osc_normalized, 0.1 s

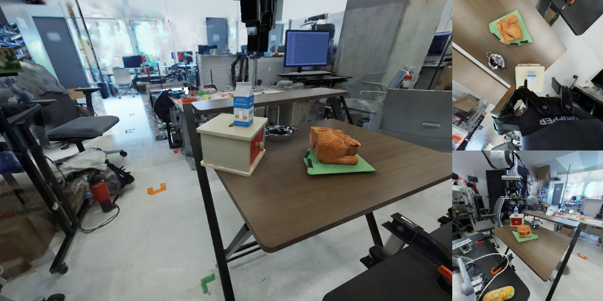R 626 240 283, 0 0 -100, -72 70 0, 66. Camera 244 441 268, 85 -27 -45, -32 -95 -4

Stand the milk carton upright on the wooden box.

[-0.001, 0.001, -0.004, 0.000, 0.000, 0.000, -0.50]
